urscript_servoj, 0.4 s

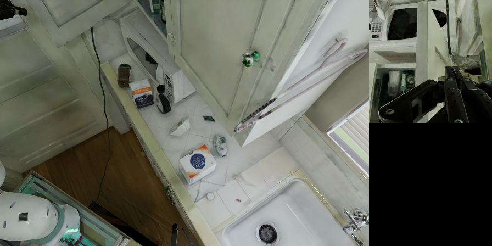R joints 24 27 43 -84 -70 90 107, 536 452 496, 66 -42 -62, 54 84 0, 0. Camera 182 -440 1084, 39 23 -89, 50 -87 0
servoj([0.4242, 0.4645, 0.7486, -1.4688, -1.2195, 1.5668, 1.8687])
rq_move(254)

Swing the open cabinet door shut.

servoj([0.3521, 0.4482, 0.7263, -1.4805, -1.2216, 1.6368, 1.8226])
rq_move(255)
